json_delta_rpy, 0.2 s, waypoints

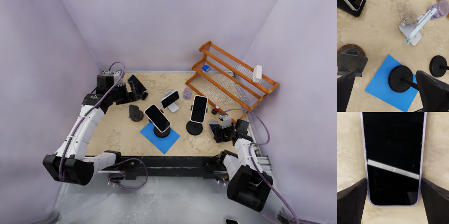R 178 -332 19, 54 16 -82, 28 -96 0, 75. L 317 203 245, 67 -35 -65, -8 -91 42, 88. Camera -108 12 855, 48 0 -88, 0 -100 1

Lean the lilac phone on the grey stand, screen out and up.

{"right": {"position": {"x": 1.8, "y": -0.2, "z": 4.2}, "rotation": {"roll": 0.0, "pitch": -0.2, "yaw": -0.7}, "grip": 0.38}, "left": {"position": {"x": 0.3, "y": -0.3, "z": 0.1}, "rotation": {"roll": -0.1, "pitch": -0.1, "yaw": -0.4}, "grip": 1.00}}
